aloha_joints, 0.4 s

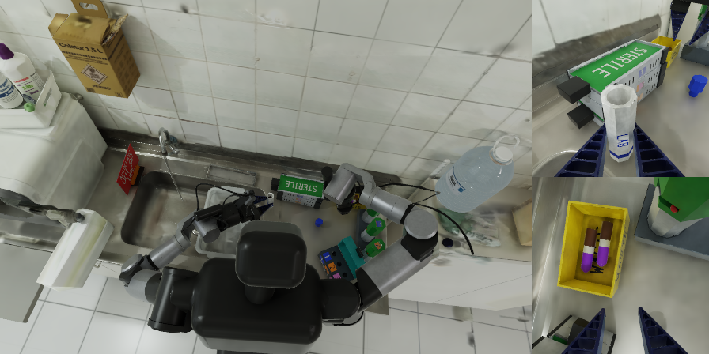R joints -98 -78 88 -111 -84 79 48, 398 -303 82, 18 -29 -94, -97 -19 -13, 36. L joints -19 44 -31 -120 59 27 108, 397 -16 77, 51 -82 -26, -85 -52 0, 28. Camera -109 -14 1239, 47 1 -88, 5 -100 1
[-0.326, 0.768, -0.544, -2.099, 1.023, 0.470, 1.878, 0.27, -1.712, -1.366, 1.539, -1.939, -1.461, 1.386, 0.839, 0.35]

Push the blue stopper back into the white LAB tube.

[-0.326, 0.768, -0.544, -2.099, 1.023, 0.470, 1.878, 0.14, -1.768, -0.961, 1.589, -2.178, -1.310, 1.723, 1.197, 0.41]
